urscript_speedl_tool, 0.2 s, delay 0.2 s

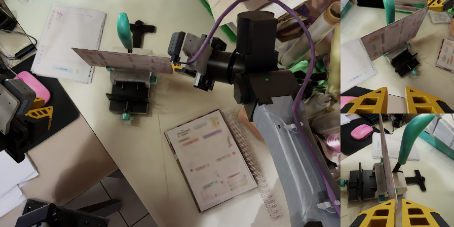R 15 563 251, -78 49 38, 28 -26 92, 2. L -223 504 131, 53 58 62, 76 -1 -65, 14. Camera 758, 0 97 23, 100 0 0

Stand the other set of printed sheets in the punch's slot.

speedl(in_tool([0.001, 0.001, -0.002, 0.02, 0.03, 0.01]), a=5) # right
rq_move(185) # right
speedl(in_tool([0.000, 0.000, 0.000, 0.00, 0.00, 0.00]), a=5) # left
rq_move(217) # left
